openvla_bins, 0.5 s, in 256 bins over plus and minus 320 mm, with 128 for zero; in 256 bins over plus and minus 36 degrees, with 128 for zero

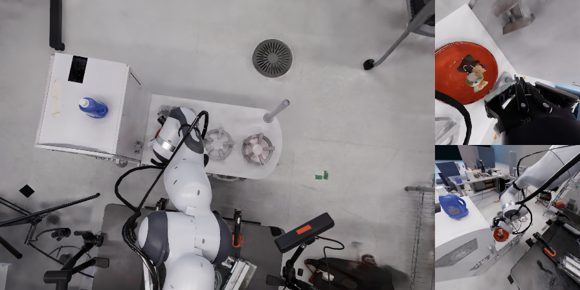R -220 -96 1383, -48 -45 75, -44 -62 -65, 7. Camera 1474, 0 -10 -100

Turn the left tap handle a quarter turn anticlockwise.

116 115 137 143 127 133 1
